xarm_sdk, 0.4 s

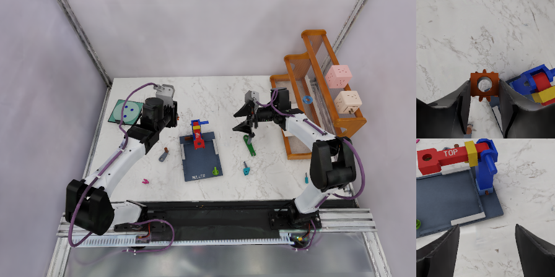R 359 -83 177, 12 96 -25, 99 -12 2, 62. L 378 175 209, 86 -22 -46, -24 -97 2, 30. Camera -167 28 953, 50 0 -87, -1 -100 -1
right.set_servo_cartesian([359.2, -83.3, 177.0, 176.2, -75.5, 87.0])
right.set_gripper_position(613)
left.set_servo_cartesian([378.4, 174.6, 209.3, 177.1, -62.8, -11.4])
left.set_gripper_position(299)

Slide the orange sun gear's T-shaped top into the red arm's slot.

right.set_servo_cartesian([310.4, -115.7, 156.0, 152.5, -77.1, 111.2])
right.set_gripper_position(607)
left.set_servo_cartesian([358.0, 137.7, 219.8, 181.2, -64.2, -27.9])
left.set_gripper_position(0)
